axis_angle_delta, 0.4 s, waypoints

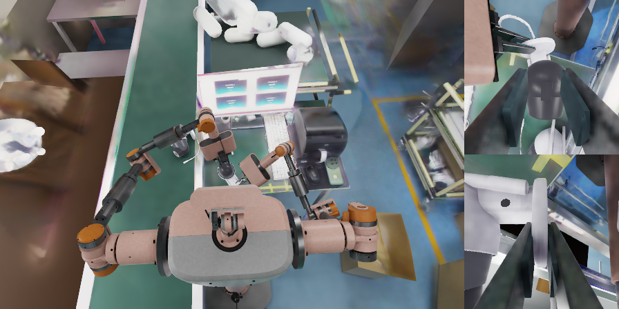R 360 -48 127, -13 62 -77, -83 -50 -26, 8. L 398 14 264, -25 -19 -95, -30 95 -11, 25. Camera -160 -15 1309, 50 0 -87, -5 -100 -3

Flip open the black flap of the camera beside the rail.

right position: 0.0 0.0 0.0; rotation: -0.72 -0.61 0.33 0.2; gripper: 0.0
left position: 0.0 0.3 -0.7; rotation: 0.69 -0.51 -0.51 0.4; gripper: 2.2
